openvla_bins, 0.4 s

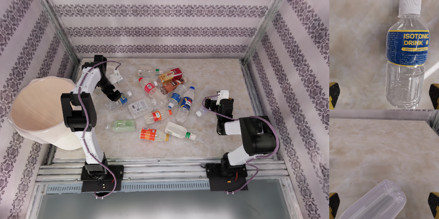R 299 -61 1039, 8 -62 78, 100 4 -7, 93. L -297 -98 1019, 6 32 95, 69 67 -27, 93. Camera 950, 2 -49 -87

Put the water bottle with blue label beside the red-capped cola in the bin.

128 128 128 128 128 128 255 128 128 128 129 128 127 255
